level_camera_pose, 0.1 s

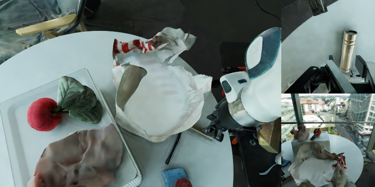R 218 560 177, -15 98 9, -48 1 -88, 44. Camera 621, 0 89 46, 100 0 0
R554640294485598509452501412044

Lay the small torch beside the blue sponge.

R552648293486599509451501413044
